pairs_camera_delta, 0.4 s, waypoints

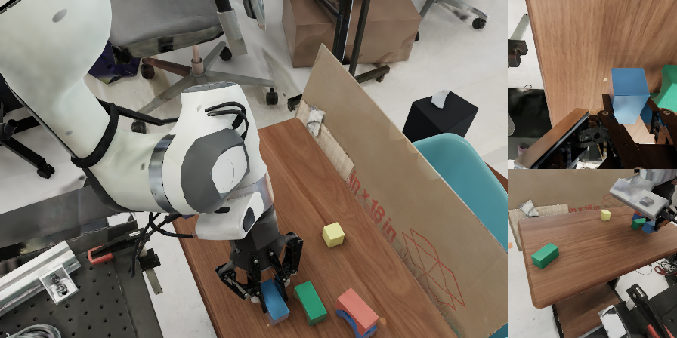R 28 200 709, 23 88 41, 88 -37 30, 29. Camera 727, 0 -64 -77

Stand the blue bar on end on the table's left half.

position x=+0 y=-72 z=+7 rotation rx=+24.4 ry=-11.6 rz=+8.7 grip=-29
